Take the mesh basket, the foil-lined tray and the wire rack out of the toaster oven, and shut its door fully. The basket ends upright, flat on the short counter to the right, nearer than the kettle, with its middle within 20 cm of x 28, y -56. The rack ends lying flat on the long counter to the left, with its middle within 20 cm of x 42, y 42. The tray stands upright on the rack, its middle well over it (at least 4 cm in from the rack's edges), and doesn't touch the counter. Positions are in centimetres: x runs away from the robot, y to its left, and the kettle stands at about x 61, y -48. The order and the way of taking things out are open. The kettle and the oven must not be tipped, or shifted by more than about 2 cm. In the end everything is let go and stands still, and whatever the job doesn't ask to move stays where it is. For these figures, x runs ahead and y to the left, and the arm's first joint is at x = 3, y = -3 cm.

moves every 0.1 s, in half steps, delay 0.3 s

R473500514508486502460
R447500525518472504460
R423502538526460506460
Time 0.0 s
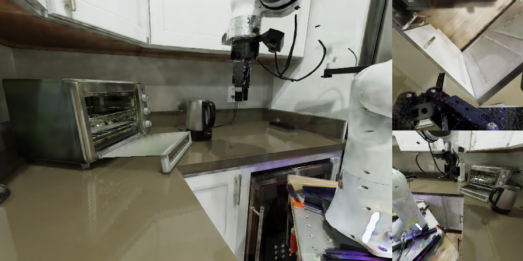C514 R534515392501600496462496408088e637429337

R410502542530454503460
R404502546530452503466
R400500549530452503476
R399498550530452503486
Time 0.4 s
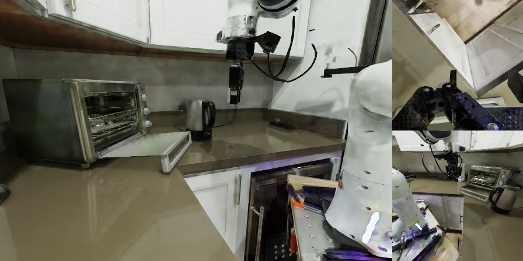C514 R528515395498600503472503404059e636428338

R399498550531452504500
R397498550531450504500
R398498548531450504500
R398498548532450503500
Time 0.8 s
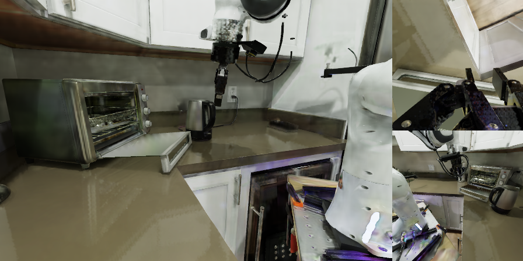C514 R516515401492598517494517402029e629425342

R396496547531450504500
R395496546531450504500
R395498546530452503500
R396498549530452503500
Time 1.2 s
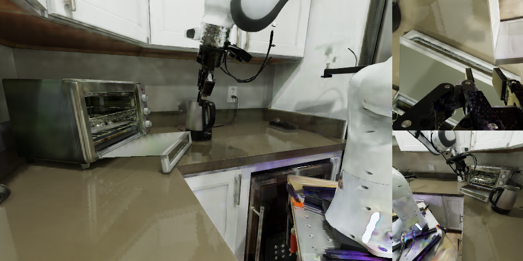C514 R503515407483594529517532407029e620422345

R396498551531452504500
R396498556531452504500
R397500559531452504500
R396500558531452504500
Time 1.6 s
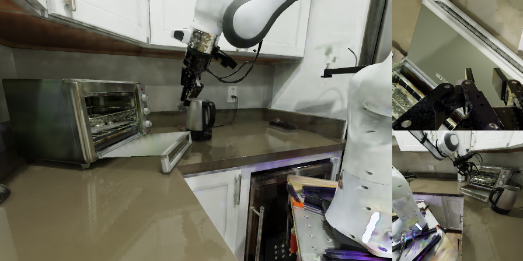C514 R489515412472588537536546419029e611420349

R396500558530452506500
R395500555532452507500
R395500555532452507500
R393500554532452507500
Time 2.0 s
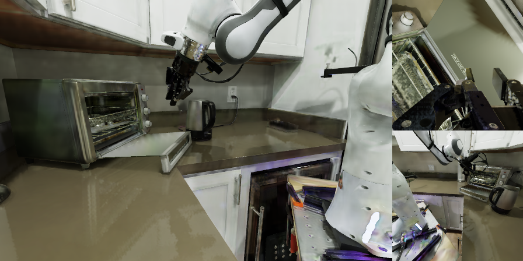C514 R476515418460581542552558437029e601420353

R393500554530452506500
R390500555530452506500
R388500554530452508500
R414500542521466506500
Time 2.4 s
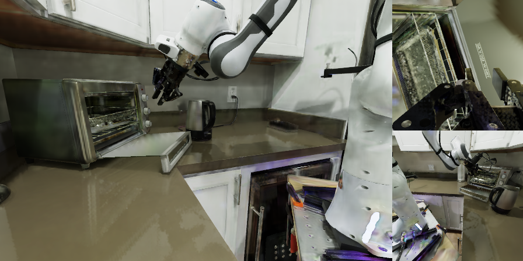C514 R464515424447573543562568461029e590421359

R438502530511480505500
R458500513504490504500
R470494501503496504500
R479490498
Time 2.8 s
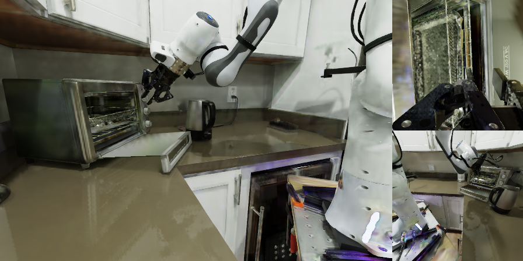C514 R453516431437566540567573484029e579424366

R484490501
R487492503
R492498503
R496502500
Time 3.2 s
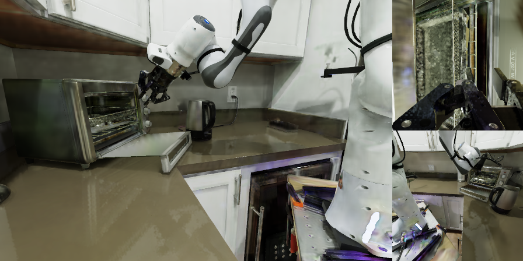C514 R450516432436565540567573487029e576425368

hold
hold
hold
hold
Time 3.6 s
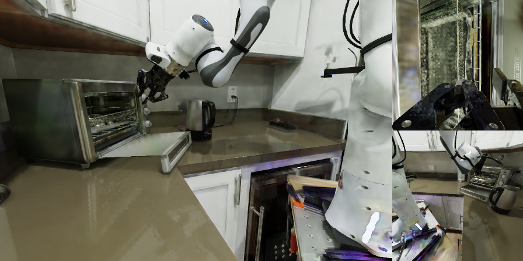C514 R448515432435565540566574487029e575426368

hold
R479512503497496501500
R453524506496492500500
R427534513496492500500
R410542520496492500500
R409542522497494501500
